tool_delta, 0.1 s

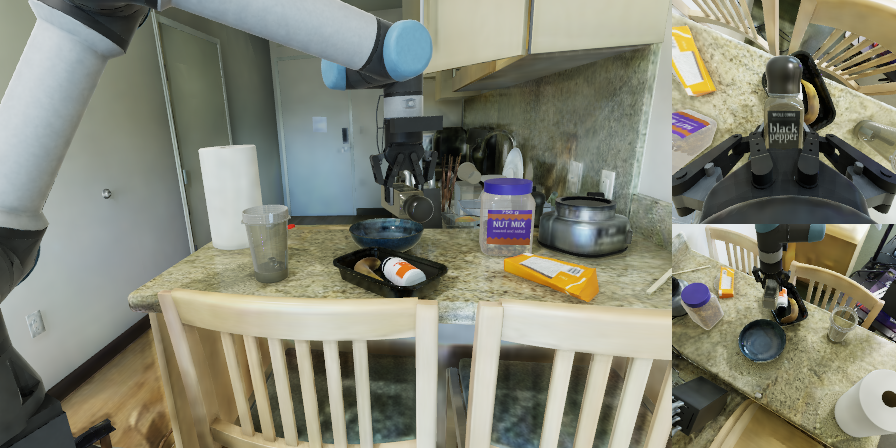R 131 157 773, 0 100 0, -98 0 -19, 49. Camera 331, -2 26 97, 100 6 0

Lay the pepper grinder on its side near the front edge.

R428593474500500504460
